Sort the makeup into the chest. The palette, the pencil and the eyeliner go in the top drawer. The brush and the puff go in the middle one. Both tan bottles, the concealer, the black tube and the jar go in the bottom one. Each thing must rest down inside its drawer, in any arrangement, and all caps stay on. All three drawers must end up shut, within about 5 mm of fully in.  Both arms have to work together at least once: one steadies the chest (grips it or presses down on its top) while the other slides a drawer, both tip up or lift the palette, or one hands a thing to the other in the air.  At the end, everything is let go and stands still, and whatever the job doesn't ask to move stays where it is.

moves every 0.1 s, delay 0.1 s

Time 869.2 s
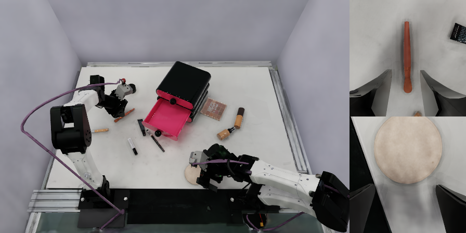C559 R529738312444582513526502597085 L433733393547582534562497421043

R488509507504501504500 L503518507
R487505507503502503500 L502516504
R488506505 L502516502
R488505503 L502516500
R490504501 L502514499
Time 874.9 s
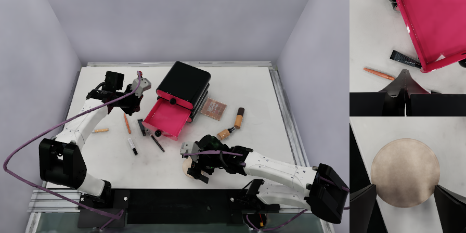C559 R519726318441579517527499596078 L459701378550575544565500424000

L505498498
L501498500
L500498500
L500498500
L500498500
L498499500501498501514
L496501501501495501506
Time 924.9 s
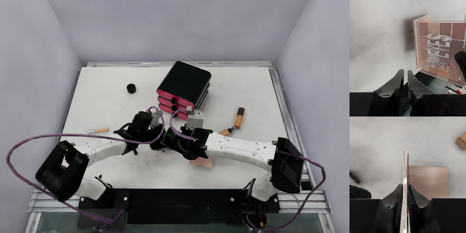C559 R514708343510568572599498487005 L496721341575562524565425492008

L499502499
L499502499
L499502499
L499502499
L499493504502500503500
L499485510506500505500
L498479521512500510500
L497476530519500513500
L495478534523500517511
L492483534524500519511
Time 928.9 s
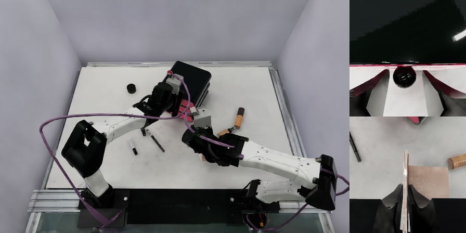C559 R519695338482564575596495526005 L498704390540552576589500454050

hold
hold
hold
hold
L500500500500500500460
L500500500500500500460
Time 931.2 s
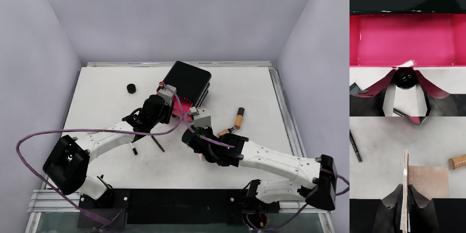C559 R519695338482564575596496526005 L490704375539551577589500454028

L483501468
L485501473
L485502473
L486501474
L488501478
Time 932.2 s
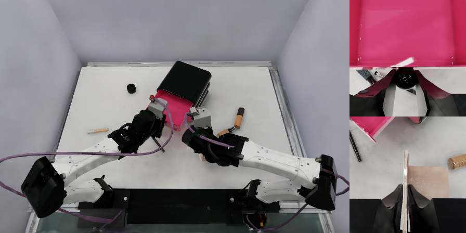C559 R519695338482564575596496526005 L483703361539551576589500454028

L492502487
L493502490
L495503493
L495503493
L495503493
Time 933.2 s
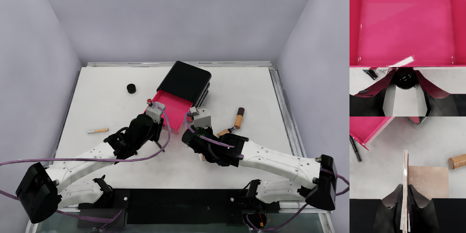C559 R519695338482564575596496526005 L481703357539551577589500454028

hold
hold
L499501500500500500527
L499501500500500500527
L499501500500500500525
L500503500
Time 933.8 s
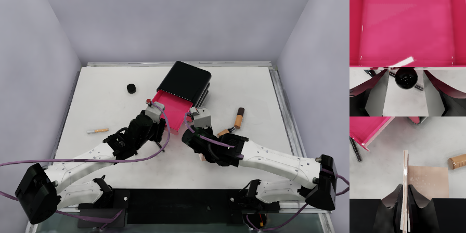C559 R519695338482564575596496526005 L480703357539550577589500454053

L501505500
L501505500
L501505500
L499499496
L498492493
R498493500500498500496 L493482487498499500500
R496487500500496499496 L488473482497497500500
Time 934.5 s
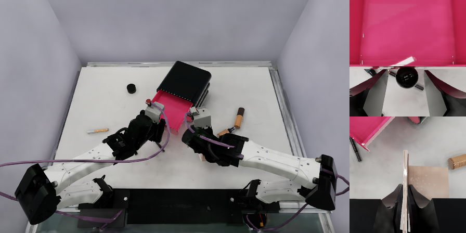C559 R519695338482564575596496526005 L480703356539551577589501454054

R492472500501491499496 L484474483495491499500
R486457500501486499496 L482479486493486498500
R483453500501485500496 L480492490492484499500
R481453498500482499496 L478501490490482500500
R481459496498481497496 L477501490490481500500
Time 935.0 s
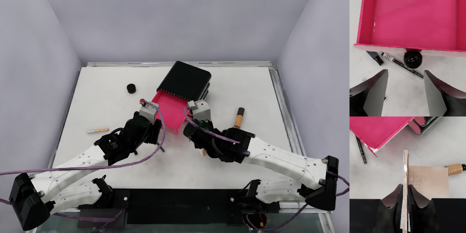C559 R518684339477561576594494534005 L475699352532555577593500462054

R480461496497480495496 L478498491491480498500
R476461499498478496496 L477500493491478498500
R472462501499476496496 L474505493490476498500
R475471501499478497496 L477504495492479499500
R468477505499477498496 L475509496492478499500
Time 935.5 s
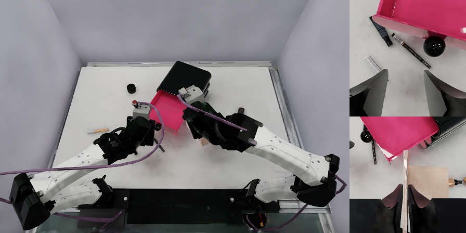C559 R512668341465562571585490551005 L467702348515564575598497482054

R462481510500475498496 L472512498491476499500
R465484509500478499496 L476509500493479499500
R460489513501478501496 L475513501493478499495
R457492515502477503496 L475516501493479499495
R454491518503478505496 L475518501493479500500
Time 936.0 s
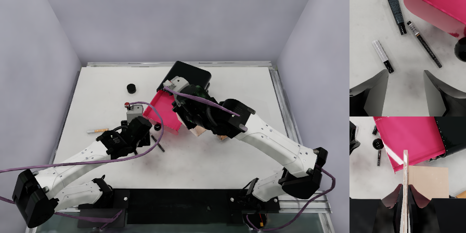C559 R504665346456565562573485567005 L460708348501571570600496503051

R448491524504478507496 L473523501493478501500
R447490523505478508496 L474525498492480502500
R449488522505479509496 L473525497492481502500
R454486519506481510496 L476521497493483502500
R459487515505483510496 L478519497494485502500
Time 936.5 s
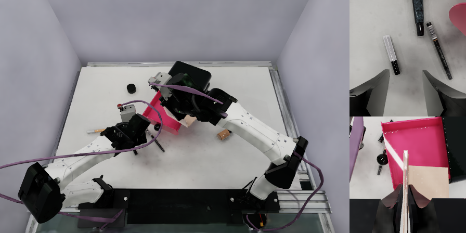C559 R493669355447566554559483579005 L454716350487577563597496524049

R464488511505486510496 L481517496495486502500
R467488509505488510496 L482516496495487502500
R470488508504489510496 L484513497496489502500
R472488507504490510496 L485511497496490502500
R474491507503491509496 L486510497497490502500
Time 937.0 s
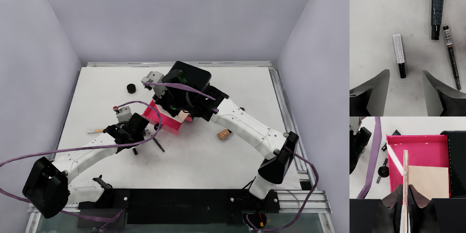C559 R487670359441564550552482584005 L449721350480580557594498535049

R475492507503491508496 L487509498497491501500
R475494506503491508496 L487510498497491501500
R476494505502492508496 L487508498497492501500
R478492503502493508496 L491506497498493501500
R480492502502494507496 L493504497498495501500
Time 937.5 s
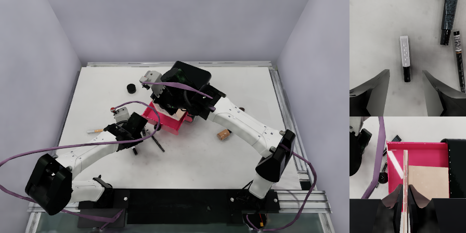C559 R484671361439562548549482585005 L447724350476581554591500541049

R482492501502494507496 L494503497499496501500
R482492501501494507496 L494503497499496501500
R482492501501494507496 L494503496499496501500
R483492501501494506496 L494502497499496501500
R485492501501495506496 L495501497499497502500
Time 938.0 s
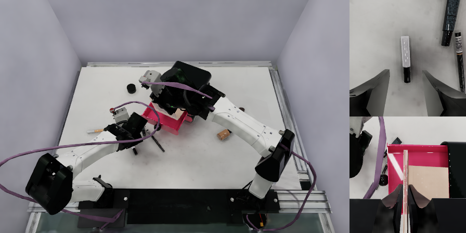C559 R483671361437561548548482586005 L446724350475581553590499543049

R489491501502496505496 L495501497498498502500
R493489500502498504496 L496501497
R497490501502499503496 L497500498
R499493500 L498498500
R500495500 L500498501
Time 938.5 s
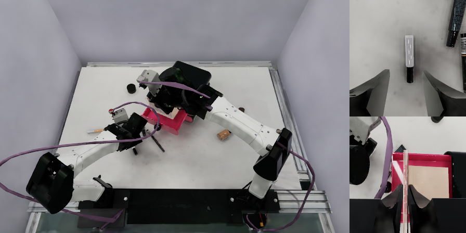C559 R480670362433558545545483588005 L445725349473582551589501545049

R501497500 L500498501
R502498500 L501498502
R502499500 L502498502
R502500499 L502498502
R502501499 L502498502
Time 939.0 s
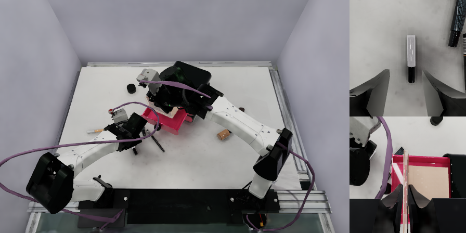C559 R479669362432557546545483588005 L445725348473582551589502546049

R502501499 L502498502
R501501499 L502498502
R501501499 L502498502
R501501499 L502498502
R501501499 L502498502
R501501499 L502498502
R501501499 L502507503
L503517504
L502529506
L500540507
R497500500499500503496 L497540505
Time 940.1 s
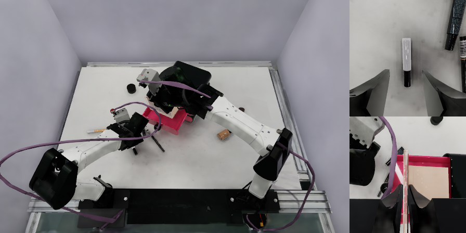C559 R479669362432558546545483588005 L446729350473582551589501546049

R493499501499499506496 L496534505
R492510501497498508496 L499523505503501499500
R492520501494497509496 L500519503503501498500
R497530500488497509496 L499518500
R500529498484498509496 L497517498
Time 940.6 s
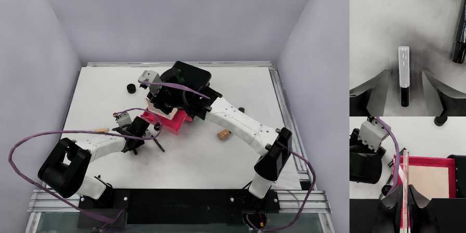C559 R479674362430557542544488589005 L446738353472581551589501546049

R502519500481498511496 L497514496
R502513500479498512496 L496511495
R502509502478498512496 L495511493498501501460
R502513502477498511496 L495511492497501501460
R500515502476498510496 L495511491497501501462
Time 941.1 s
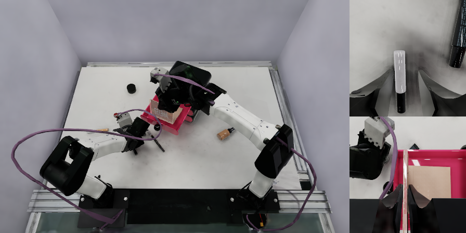C559 R482679365424557532544509589005 L446740354473580553589499546026

R499517504476498509496 L495511490497501501486
R498516505476498510496 L495510490497500501487
R498511506476498511496 L495511489496500500487
R499508507477498511496 L496500489496500500490
R499506507477498512496 L497490489495500500490
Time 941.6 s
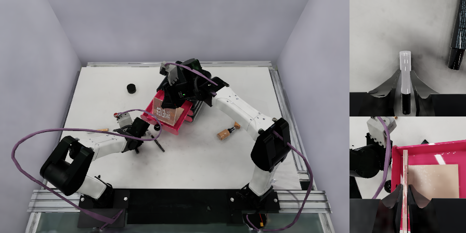C559 R485683369418554520543534584005 L446740355473579555589499546014

R498507506478497511496 L498481490495501500490
R497507503480497510496 L501473493496500500490
R496506501483497509496 L506467501
R496505498486497507496 L507470504
R497506499488498506496 L506476501
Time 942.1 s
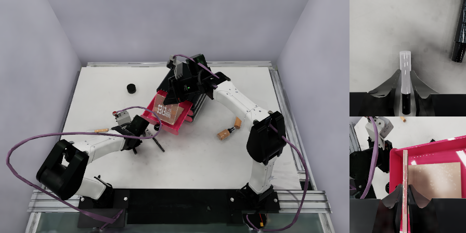C559 R487684374414549512540552576005 L445735353471581551589503546014

R498508501490498504496 L505480499
R499510503491499503496 L506481500
R499512504491499502496 L507480503502500497490
R500512505492499502496 L508480503502500497490
R500511505492500502496 L508479504503500496490
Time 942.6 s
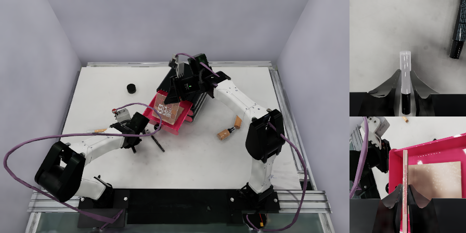C559 R488686375412547510539557573005 L445731352470582549589505546014

R500511504492500502496 L508479504503500496490
R499509502493500502496 L507482504503500496490
R498508500493499501496 L507484504503500496490
R497508498493499501496 L507487503502500497490
R497508498493498501496 L508487503502500497490
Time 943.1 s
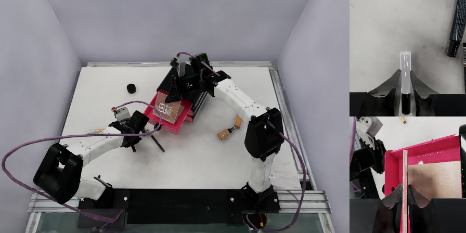C559 R488686378412547510539558571005 L445729352470582549589505546014

R498508496493498501496 L508487504503500496490
R498508496493498501496 L507488504503500496490
R499508496494499501496 L507490503503500496490
R499505496495499501496 L505493502502500497490
R500503496497499500496 L504497501
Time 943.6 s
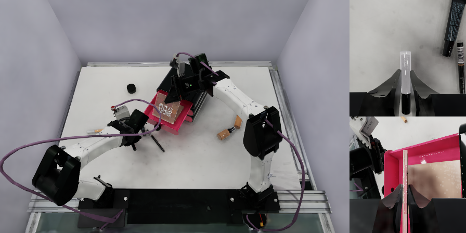C559 R488688378412546508538561570005 L446726353472581551589502546014

R500502497 L503500499
R500503498 L501501499
R501503499
R501502499
R501502499
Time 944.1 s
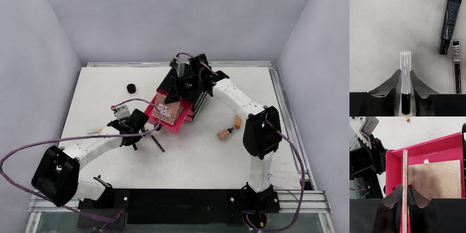C559 R488688377411546506537562569005 L447726353473581551589501546014

R501502499
hold
hold
hold
hold
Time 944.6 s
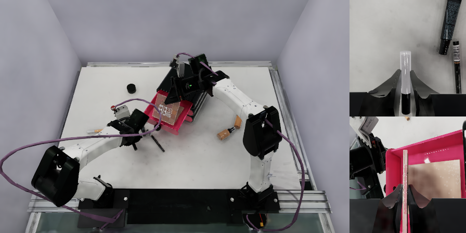C559 R488688377412546506538563568005 L447726353473581551589501546014

hold
R500500500500500500540
R500500500500500500540
R500500501500500500536
hold
R501497503
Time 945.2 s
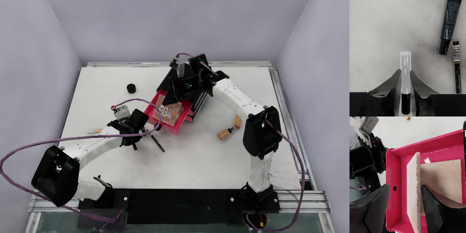C559 R488688377412546506537563568045 L447726353473581551589501546014

R502494505
R505484511
R508477517
R511467520
R513464518
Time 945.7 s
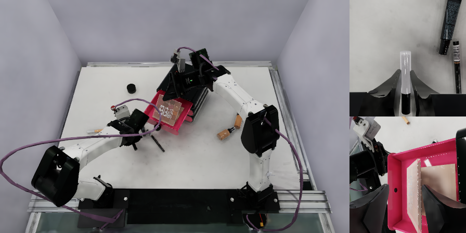C559 R489683381411546507538563568046 L447726353473581551589501546014

R510476508
R512492484502501494500
R514507464504502490500
R517513453509504488500 L502496500
R514500453517505489500 L503492501
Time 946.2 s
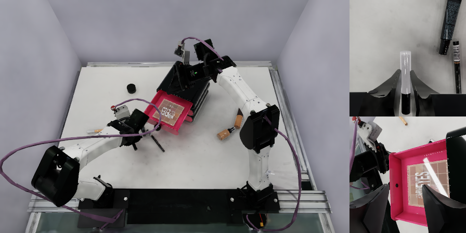C559 R494680381414550507542562566046 L447726353473581551589501546014

R511495457523505491500 L504488501
R507494475521505493500 L503488501
R508503480520506492500 L505479500499501501490
R509510481519508491500 L507471499
R512517471519508489500 L509462500499502501490
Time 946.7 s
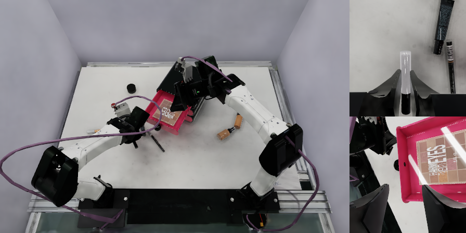C559 R497680363420557517549546574046 L448721355474581552589500545014

R510508477517507492500 L506470498
R510501480519507493500 L504471495497501502490
R511503482520509493500 L503468493496501503490
R513513473519509490500 L507459496497502502490
R510509479516508492500 L506469496497501502490
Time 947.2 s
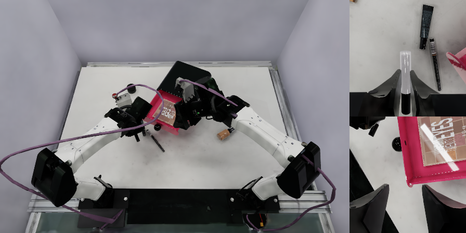C559 R500686349428563529556529578046 L453707357477580555591498542014

R508508486517510494500 L505473495495501503490
R508513491518512494500 L505474494494501504490
R508520486518514492500 L508468497495501504490
R503526485520514492500 L515466503497502503490
R500527493523517494500 L517471506496502503490
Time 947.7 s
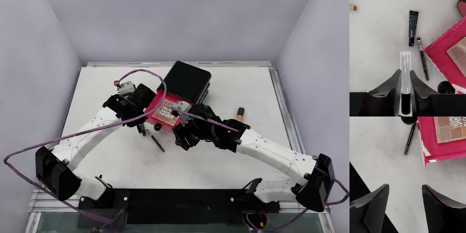C559 R502693336437566539559509580046 L458692359479580556592497539014

R501523504521517496500 L514482505495502504490
R497525513521519498500 L516492510495502504490
R492523520522519500500 L518499513496502504490
R489529520522519500500 L522500517497503503490
R488534517521518499500 L526505522497503502490
